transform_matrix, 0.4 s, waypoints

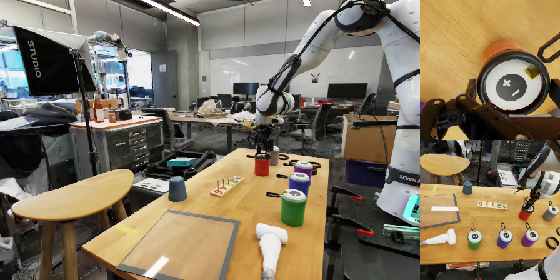R 509 -201 98, 0 -1 -100, 69 -72 1, 79. Camera 251 832 426, 46 -86 -23, -88 -48 -1
matrix: 0.722 0.692 0.001 0.509 0.692 -0.722 -0.009 -0.201 -0.005 0.007 -1.000 0.098; gripper: 0.079

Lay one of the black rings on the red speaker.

matrix: 0.725 0.689 0.002 0.510 0.689 -0.725 -0.008 -0.201 -0.004 0.007 -1.000 0.096; gripper: 0.044
